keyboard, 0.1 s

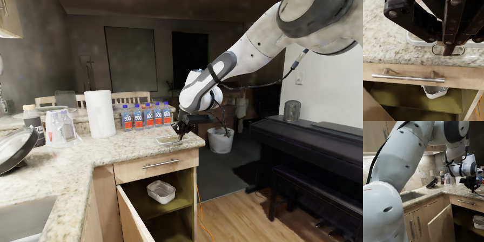R -16 299 837, -27 92 28, 86 10 50, 0. Camera 356, -1 25 97, 100 3 0

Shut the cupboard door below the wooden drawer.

> a6 f2 s13 q1
